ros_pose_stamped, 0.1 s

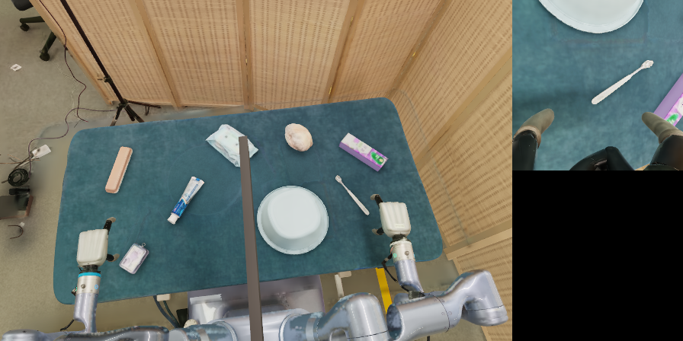R 324 -412 153, 36 16 -92, 93 -3 36, 93, tips 5 75 137, -5 154 146, -13 81 90, -30 76 87, -48 78 84. L 324 427 170, 41 -30 -86, 90 -2 44, 100, tips 8 64 140, 21 153 141, 29 76 97, 41 77 77, 57 76 69. Camera 19 -9 1231, 42 -3 -91, -9 -100 -1
right_pose: {position: {x: 0.3237, y: -0.4122, z: 0.1533}, orientation: {x: 0.691, y: 0.694, z: 0.188, w: 0.075}}
right_gripper: {position: 0.0930}
right_thumb: {thumb_x: 0.0049, thumb_y: 0.0754, thumb_z: 0.1367}
right_index: {index_x: -0.0046, index_y: 0.1542, index_z: 0.1456}
right_middle: {middle_x: -0.0133, middle_y: 0.0808, middle_z: 0.0902}
right_ring: {ring_x: -0.0300, ring_y: 0.0759, ring_z: 0.0866}
right_little: {little_x: -0.0482, little_y: 0.0775, little_z: 0.0840}
left_pose: {position: {x: 0.3241, y: 0.4272, z: 0.1701}, orientation: {x: 0.714, y: 0.649, z: 0.052, w: 0.259}}
left_gripper: {position: 0.1000}
left_thumb: {thumb_x: 0.0084, thumb_y: 0.0636, thumb_z: 0.1395}
left_index: {index_x: 0.0211, index_y: 0.1526, index_z: 0.1412}
left_middle: {middle_x: 0.0290, middle_y: 0.0760, middle_z: 0.0969}
left_ring: {ring_x: 0.0406, ring_y: 0.0767, ring_z: 0.0767}
left_little: {little_x: 0.0567, little_y: 0.0756, little_z: 0.0690}

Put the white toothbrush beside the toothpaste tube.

right_pose: {position: {x: 0.3395, y: -0.4095, z: 0.1392}, orientation: {x: 0.746, y: 0.635, z: 0.193, w: 0.052}}
right_gripper: {position: 0.0799}
right_thumb: {thumb_x: 0.0048, thumb_y: 0.0789, thumb_z: 0.1348}
right_index: {index_x: -0.0047, index_y: 0.1502, index_z: 0.1463}
